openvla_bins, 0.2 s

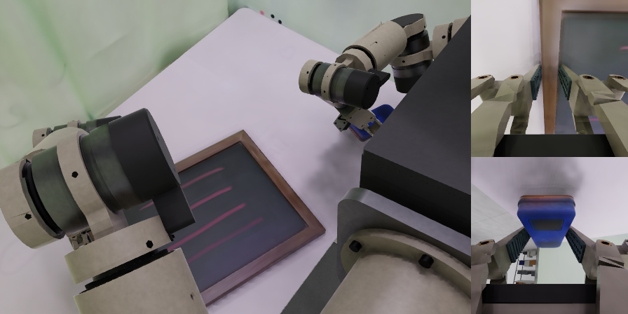R 304 -79 1030, 56 18 81, -48 -72 49, 55. L -262 166 896, 0 57 82, 84 -44 31, 25. Camera 861, 0 -57 -82

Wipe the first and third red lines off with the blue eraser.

128 128 128 128 128 128 46 135 122 132 128 128 128 0
